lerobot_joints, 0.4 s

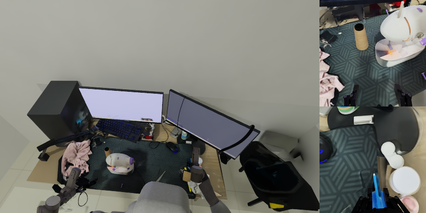R joints 6 33 -26 -110 73 46 -59, 454 -228 20, 60 -6 -80, -10 -99 -1, 22. L joints 58 24 -57 -119 -26 21 -56, 257 445 125, 75 -31 -59, -37 -93 1, 70. Camera -45 16 1168, 68 3 -73, 8 -100 3
{"right_j1.pos": 5.6, "right_j2.pos": 33.2, "right_j3.pos": -26.4, "right_j4.pos": -109.9, "right_j5.pos": 73.1, "right_j6.pos": 46.4, "right_j7.pos": -59.0, "right_grip.pos": 31, "left_j1.pos": 57.7, "left_j2.pos": 23.9, "left_j3.pos": -56.7, "left_j4.pos": -118.9, "left_j5.pos": -25.9, "left_j6.pos": 21.5, "left_j7.pos": -55.7, "left_grip.pos": 100}

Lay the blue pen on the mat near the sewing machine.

{"right_j1.pos": 5.6, "right_j2.pos": 33.2, "right_j3.pos": -26.4, "right_j4.pos": -109.8, "right_j5.pos": 73.0, "right_j6.pos": 46.3, "right_j7.pos": -58.9, "right_grip.pos": 0, "left_j1.pos": 57.7, "left_j2.pos": 23.9, "left_j3.pos": -56.7, "left_j4.pos": -118.9, "left_j5.pos": -25.9, "left_j6.pos": 21.5, "left_j7.pos": -55.7, "left_grip.pos": 100}
